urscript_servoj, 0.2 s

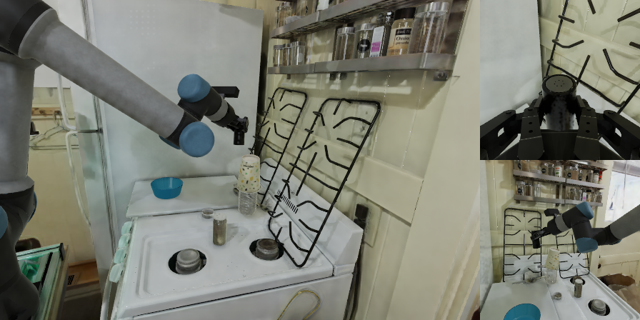R joints -183 -77 113 -182 -60 -22, 661 219 310, 75 45 -49, 54 -84 5, 36. Camera 234 -558 478, 47 83 -31, 88 -48 5
servoj([-3.1982, -1.3417, 1.9687, -3.1707, -1.0544, -0.3839])
rq_move(146)

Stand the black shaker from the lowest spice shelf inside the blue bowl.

servoj([-3.1846, -1.2912, 2.1446, -3.3086, -0.8554, -0.5229])
rq_move(254)
